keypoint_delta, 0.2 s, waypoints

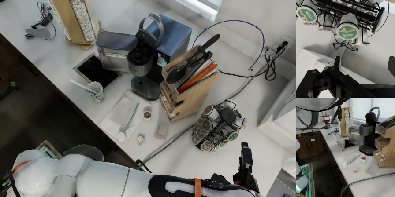R 339 704 149, 30 40 87, -17 -87 46, 77. Camera 1056, 0 89 46, 100 0 0

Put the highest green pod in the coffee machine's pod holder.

R501508506505494507506481501
